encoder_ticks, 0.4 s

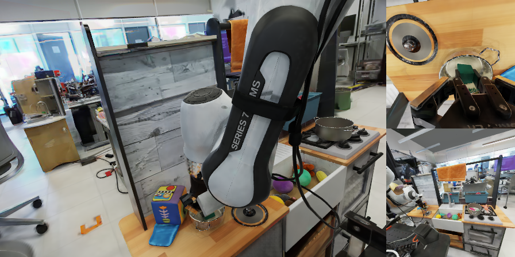R joints 31 64 -11 -95 -8 170 36, 645 234 143, 27 -7 -96, 3 100 -6, 29. Camera 245 434 538, 85 -41 -33, -48 -86 -14
2402,2773,1923,966,1961,3986,2459,29

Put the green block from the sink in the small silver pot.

2405,2767,1920,960,1958,3984,2461,0
